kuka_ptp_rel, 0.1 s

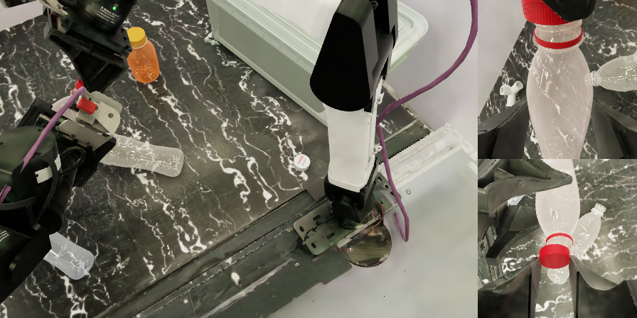R joints 31 104 109 -64 -39 -31, 303 -16 252, 3 75 -66, 96 -21 -19, 30. L joints -53 74 42 11 -25 35, 303 59 179, 85 -41 -33, -51 -54 -66, 60. Camera -116 -3 705, 40 -25 -88, -53 -85 0

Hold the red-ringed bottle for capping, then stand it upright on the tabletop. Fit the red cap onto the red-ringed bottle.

R: PTP_REL {A1 0.01, A2 -0.04, A3 -0.17, A4 0.17, A5 0.02, A6 0.01}
R: GRIP(24.8)
L: PTP_REL {A1 0.04, A2 -0.02, A3 -0.01, A4 0.05, A5 0.02, A6 0.01}
L: GRIP(54.7)
